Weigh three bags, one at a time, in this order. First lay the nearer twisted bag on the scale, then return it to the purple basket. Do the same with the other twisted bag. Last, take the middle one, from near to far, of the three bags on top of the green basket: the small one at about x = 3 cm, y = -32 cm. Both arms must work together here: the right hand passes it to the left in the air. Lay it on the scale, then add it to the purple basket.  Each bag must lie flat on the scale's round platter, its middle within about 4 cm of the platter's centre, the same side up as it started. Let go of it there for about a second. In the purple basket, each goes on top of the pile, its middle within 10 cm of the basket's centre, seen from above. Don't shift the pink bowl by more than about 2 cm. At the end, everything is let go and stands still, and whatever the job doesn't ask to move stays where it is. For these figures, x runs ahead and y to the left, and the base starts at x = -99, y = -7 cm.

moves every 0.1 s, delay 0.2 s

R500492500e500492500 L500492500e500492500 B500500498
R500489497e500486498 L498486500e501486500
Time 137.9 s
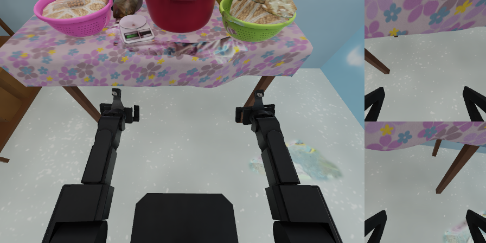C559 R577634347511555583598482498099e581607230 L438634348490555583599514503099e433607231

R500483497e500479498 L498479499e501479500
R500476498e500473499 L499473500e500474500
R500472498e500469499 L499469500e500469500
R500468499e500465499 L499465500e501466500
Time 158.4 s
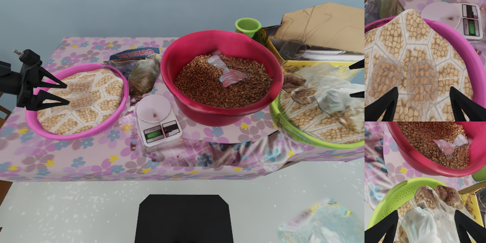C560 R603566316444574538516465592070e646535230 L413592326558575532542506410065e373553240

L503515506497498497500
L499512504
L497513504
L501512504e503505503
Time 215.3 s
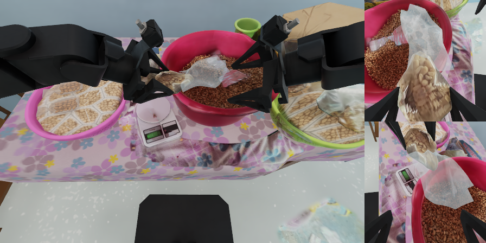C560 R530561310426560531521477595085e635515268 L493566314574560529523519404059e383530277

R536499494497512502500 L484500493497490497500
R536498495497513502500 L484502494498488497500
R537498494497513502500 L483505495498486497500
R524498495498508502500 L491504493499492498500
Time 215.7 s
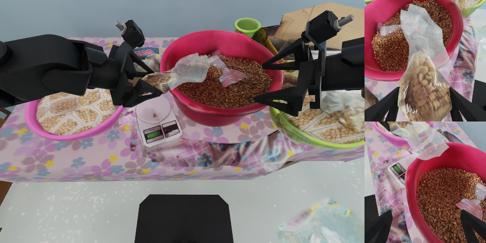C560 R546560308432559543539481590085e643514250 L484567315569559541543512411059e378531269

R515499497499505501500 L493505494500491498500e497512490
R510499497499504501500 L490508499501486496500e498517491
R507500497498503501500 L491513495500485495500
R505500498 L489512496501484497500
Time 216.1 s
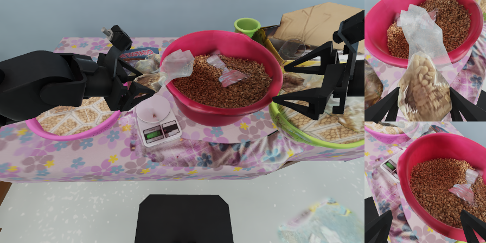C560 R553559307435558548547482586085e646513240 L479571316562557554561509421059e377535265

L492512495500485497500
L493514494499485496500
L496514494499486495500
L496515494499486495500
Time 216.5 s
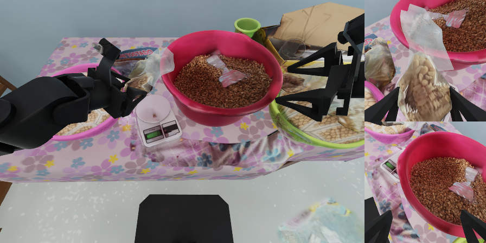C560 R554559307435559548549483586085e646512239 L471576318546553572581508442059e378542263

L495514496500485496500
L496514496499485496500e515534502
L500519499499486496500e519537503
L501525504500486495500
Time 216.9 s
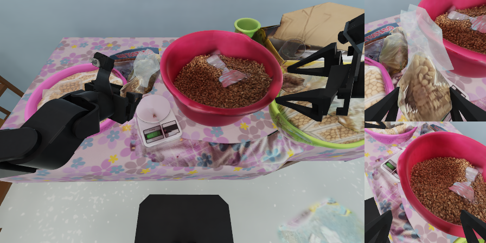C560 R554559307435559548549484586085e646512239 L466581319530550581592505462059e382551265

L504529514501487498500
L505535517500488500500
L507532515500491501500
L506532514500492501500e523531495
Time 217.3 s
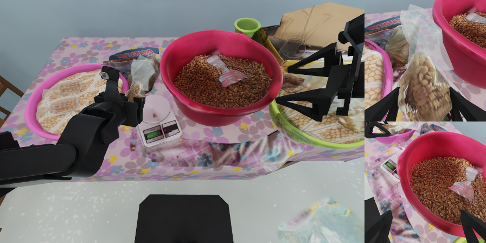C560 R554559307435559548549484586085e646512239 L467589322517548586598499481059e390565267

L506533516501492501500e524533491
L505537517500490500500
L503535518501492501500
L501533515501494501500
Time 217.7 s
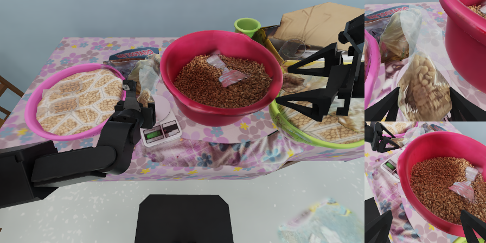C560 R554559307435559548549484586085e646512238 L471603327508548587600499491059e400577267

L498533510499494502500
L498522507498496501500e511515489
L499516506e508512489
L496515504
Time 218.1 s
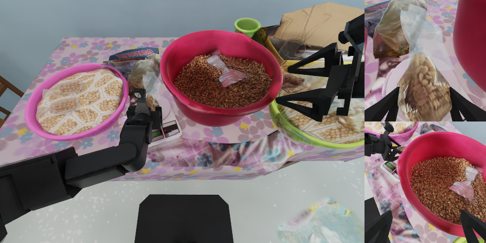C560 R554559307435559548549484586085e646512238 L473615332503547588600500497059e407586264

L497517503
L498513503
L499511503
L498510502
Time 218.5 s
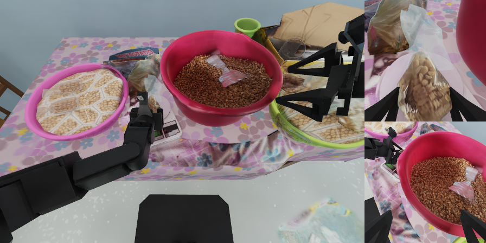C560 R554559307435559548549484586085e646512238 L472619333502547588600500498059e408589261

L499510501
L498510501
L499510501
L498507501
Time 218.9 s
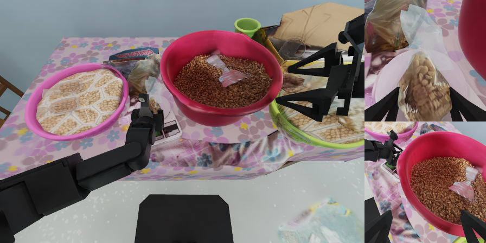C560 R554559307435559548549484586085e646512238 L472622334502547588600500498059e409590260

L499504501
L499503500
L499502500
L499503500
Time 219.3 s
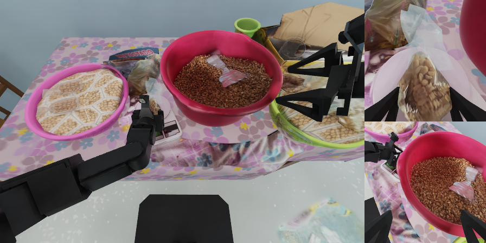C560 R554559307435559548549484586085e646512238 L472623334502547589600500498059e409590259

L499503500
L499502500
L499502499
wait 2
L499501500500499501526
L499500500500499501526
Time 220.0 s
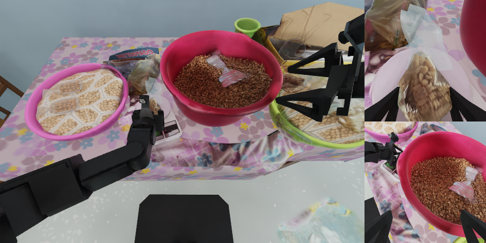C560 R554559307435559548549484586085e646512238 L472624335501546589600500499059e410591259

L501498500501500500516
L502496500
L502497499
L502497500
